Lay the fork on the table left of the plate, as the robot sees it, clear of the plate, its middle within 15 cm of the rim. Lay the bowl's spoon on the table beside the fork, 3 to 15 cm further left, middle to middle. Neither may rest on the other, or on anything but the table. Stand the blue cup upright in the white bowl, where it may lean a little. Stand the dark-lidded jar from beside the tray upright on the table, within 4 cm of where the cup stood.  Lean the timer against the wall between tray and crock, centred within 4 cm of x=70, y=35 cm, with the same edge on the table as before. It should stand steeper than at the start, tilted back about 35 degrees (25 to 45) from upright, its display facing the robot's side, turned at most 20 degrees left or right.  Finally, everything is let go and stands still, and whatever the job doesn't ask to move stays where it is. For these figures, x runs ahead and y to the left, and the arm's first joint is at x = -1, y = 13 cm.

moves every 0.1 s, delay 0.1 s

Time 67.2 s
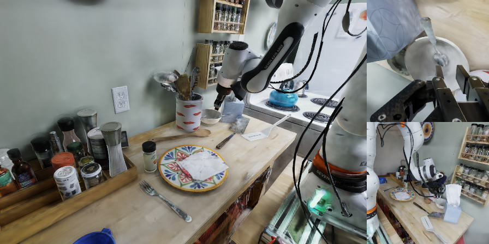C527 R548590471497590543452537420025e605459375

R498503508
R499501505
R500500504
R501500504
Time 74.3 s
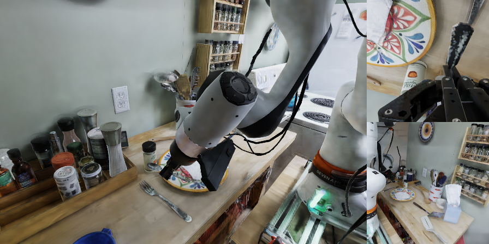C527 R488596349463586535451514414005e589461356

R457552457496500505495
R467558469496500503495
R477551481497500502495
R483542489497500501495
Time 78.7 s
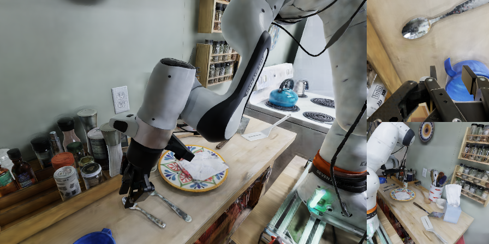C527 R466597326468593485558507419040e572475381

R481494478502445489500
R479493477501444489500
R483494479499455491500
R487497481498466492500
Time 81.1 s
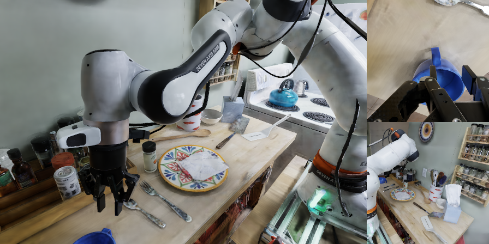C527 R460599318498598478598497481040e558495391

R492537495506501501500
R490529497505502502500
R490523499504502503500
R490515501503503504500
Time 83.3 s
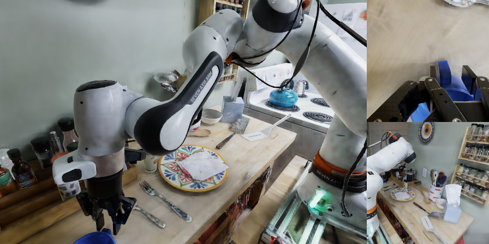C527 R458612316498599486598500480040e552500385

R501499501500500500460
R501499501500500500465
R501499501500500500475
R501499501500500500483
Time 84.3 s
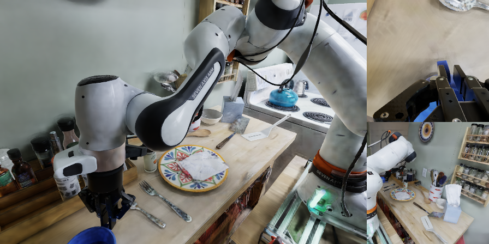C527 R458608318496599486598501478017e555497386

R543455529500531498490
R552466534500541498490
R557475537501546498490
R559479538501550499490
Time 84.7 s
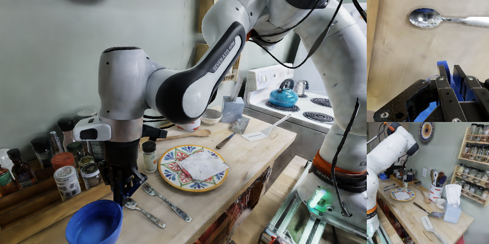C527 R466596326493599486586499450017e567483388

R559481539502551499490
R558481540503552499490
R552482538504548499490
R541488531505537499490
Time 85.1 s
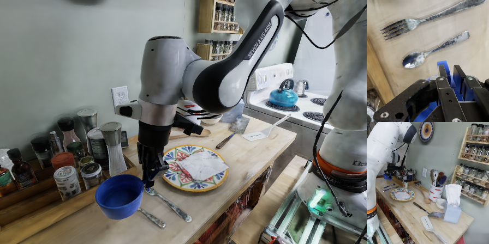C527 R483590338488598488545494411017e586467380

R534494527506532500490
R527496521505527500490
R530493523503534501490
R532490526501542502490
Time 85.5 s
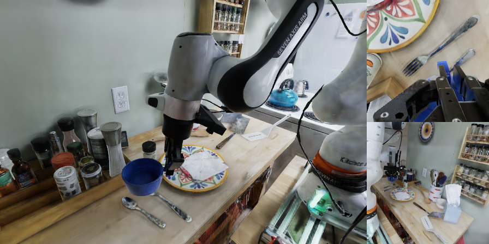C527 R494590346488599497518500402017e597460370

R535485530499547503490
R536480530497549504490
R537475530496550505490
R536472536496547506490
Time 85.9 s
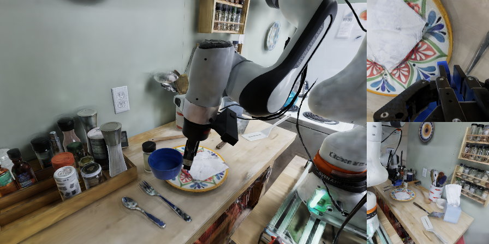C527 R510594359491599508464505407017e608459374

R536471542497544506490
R536472551498539506490
R535472558498534506490
R533473565499528507490
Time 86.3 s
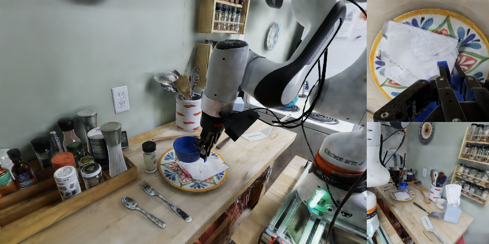C527 R523593372495599511431505427017e621460380

R532474570499524507490
R530475575499519507490
R529477578499516506490
R527479582500512506490
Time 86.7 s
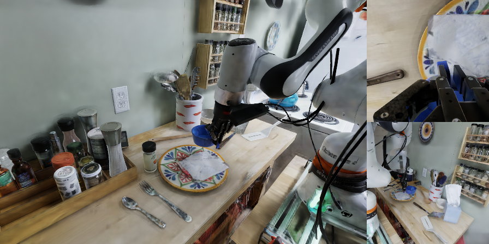C527 R536593392497599512415504447017e637463384

R527480585500508505490
R526481589501505505490e546523505
R525480594502504504490e539521506
R523480598502503504490
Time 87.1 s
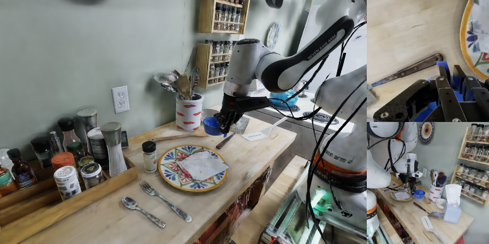C527 R549593417496599511409501458017e650468384

R522480600502503503490
R513483603503501503490
R505486605503500502490
R488489598503497502490
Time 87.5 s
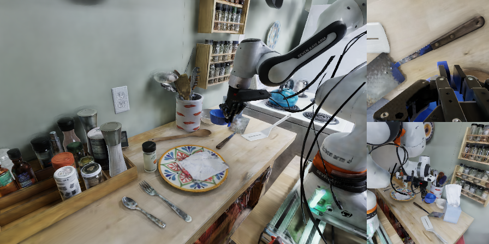C527 R557593439495599510407499463017e653471387

R474491592504495501490
R469490573504494501490
R470488557504495500490
R478487539503496500490e478500515
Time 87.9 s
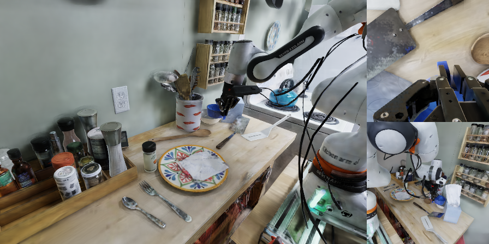C527 R553595461494599511408499460017e648475398

R487487527502497500490
R492487519
R494487515
R494487514
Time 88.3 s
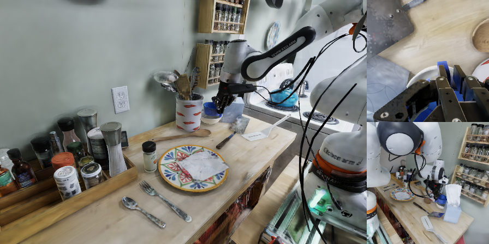C527 R552594465494599512409500459017e644475401

R493488513
R494489511
R496493507
R498496503
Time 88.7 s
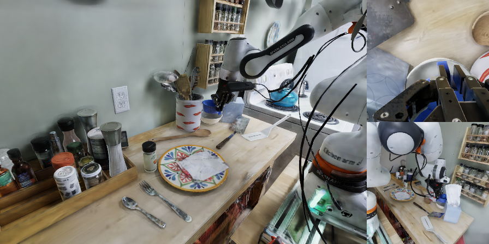C527 R550592468493599513409499458017e644475401

hold
R502501499
R502501498
R502502498
R502501498
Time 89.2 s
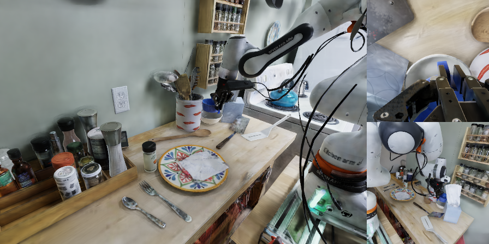C527 R550591468493599513409499458017e643475401

hold
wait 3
R500508499
R501516498498501500490
R501525497497500499490
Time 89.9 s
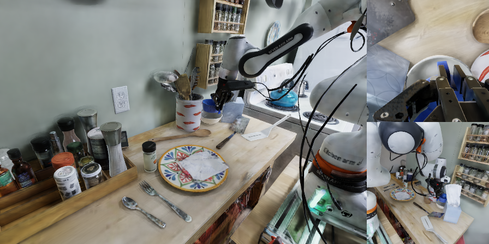C527 R551592468494599512409500458017e642475401

R500531497497500499490
R497528499
R495523502499500501490
R493519504
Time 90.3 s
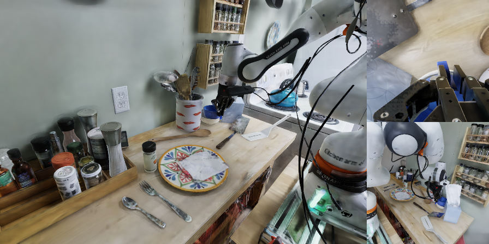C527 R552600466498600508409501458017e641476404

R494518503499501502490
R494514502
R494511502
R494508501
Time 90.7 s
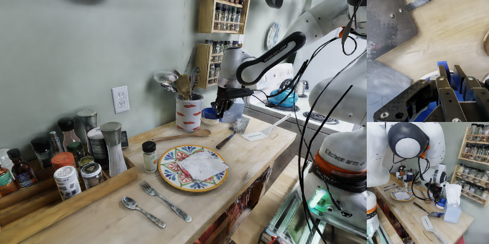C527 R552603467498600507409501458017e640478406

R494507501
R494506501
R494506501
R495505501
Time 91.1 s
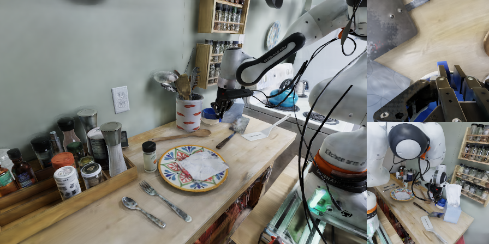C527 R552603467498600507409501458017e640478407

R495503501
R497502501
R498502500
R498502500
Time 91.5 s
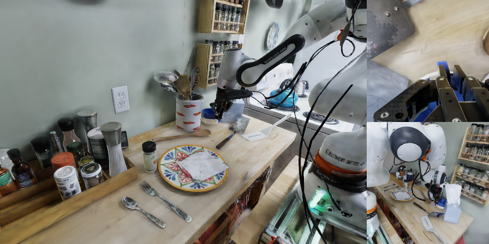C527 R551604467497600508409500459017e641480408

R499502499
R499502499
R500502499
R500502499
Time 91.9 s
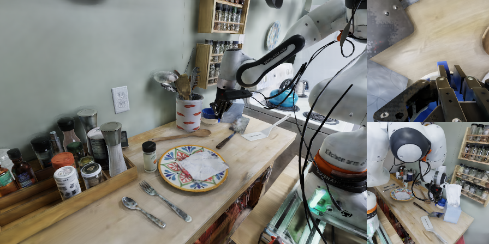C527 R551604468496600508409500459017e641480408

R500502499
R500502499
R500502499
R500501499
R501501498500499500523
R501501498500499500523
R501501498500499500523
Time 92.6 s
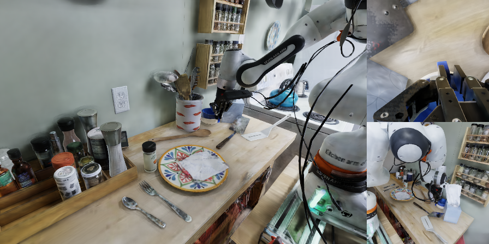C527 R551604468496600508409499458022e641480408

R500499499500500500513
R503489494
R507481489
R510467476501499500500
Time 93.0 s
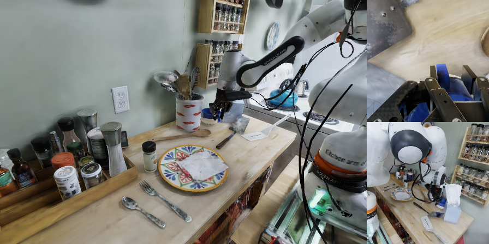C527 R550605467495600507409499458040e642480408

R515457463501498499500
R508459451503493499533
R501467443505488498533
R489476436507483498529e501471455
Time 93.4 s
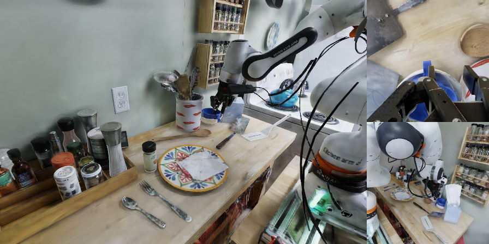C527 R548593459489599510411495455048e648477400

R480480432509480500519e499476462
R473483433510478501510
R470486436510477502500
R465489440509477502500
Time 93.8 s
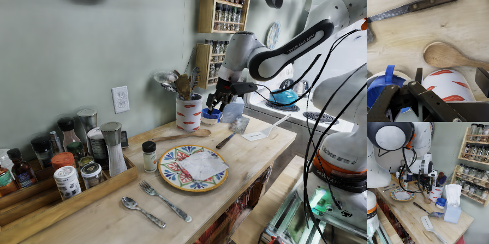C527 R538585439483598514422496438072e650472393

R460490443508477503500
R454492445507477503500
R449494446506477502500
R445497448506477501500
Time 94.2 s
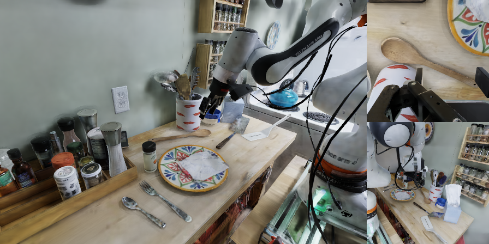C527 R524581420474595515438495421072e646471392

R442498451506477501500
R439499456507477500500
R436500461507478500500
R434501462506478500500
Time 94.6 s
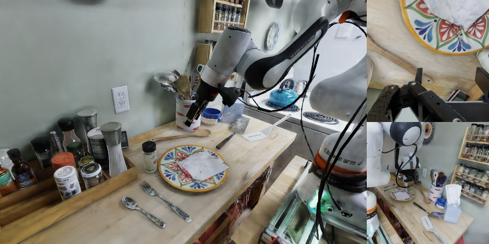C527 R505580399466594509461495408072e631469396

R432500462506478500500
R436499466506480501500
R440498470506482501500
R454497481505487501500
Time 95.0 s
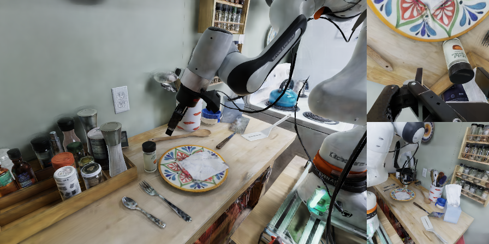C527 R486581385463593502482495402072e614467396

R466496490505490500500
R480496500504494500500
R489497505503497500500
R495497507
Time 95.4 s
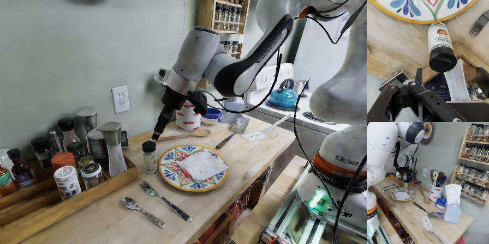C527 R479581380461592501490497401072e605468396

R497498506
R498498505
R498498505
R498498505
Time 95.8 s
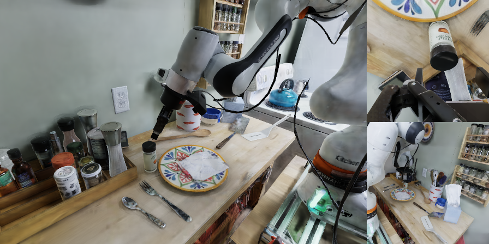C527 R478581381461592501490497400072e605468396

R499498504
R500499502
hold
hold
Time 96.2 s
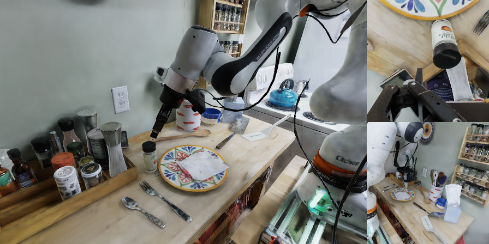C527 R478580382462592503491499400072e604467394

hold
hold
hold
hold
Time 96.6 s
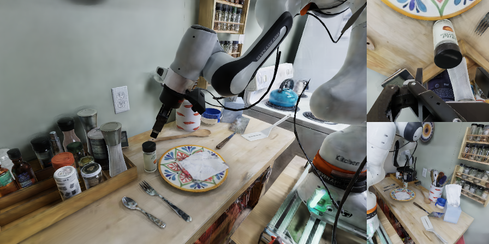C527 R478580382462592504491500400072e603467393

R498509498499500499500
R495518498499500497500
R491531497499500496500
R486538496499500495500
R485538496499500495500
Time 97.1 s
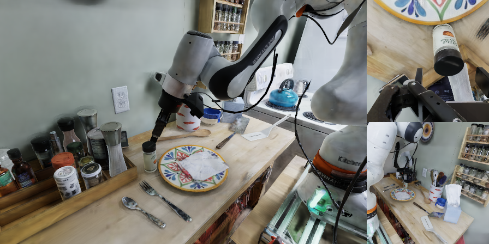C527 R477586382465594503491500400072e599468393

R485536495499500495500
R488531496499501496500
R491529498498501496500e478521518
R495522499499501497500
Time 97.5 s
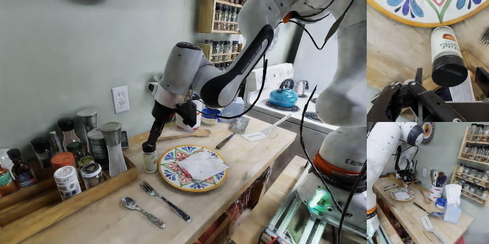C527 R473593381468595503491500400072e591471395

R498517499499501497500
R499513498
R501511498
R501511499
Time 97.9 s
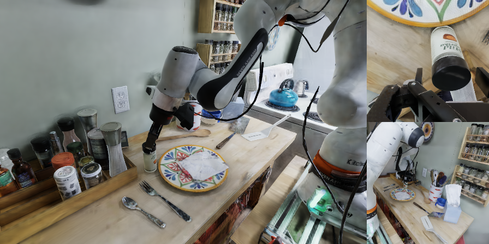C527 R472595381468595502491499400072e589473396

R502511499
R501510498
R500507498
R500504499
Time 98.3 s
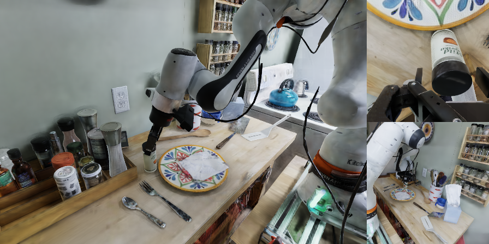C527 R472598381470595502491500400072e588474397

hold
hold
R500498501
R501498501
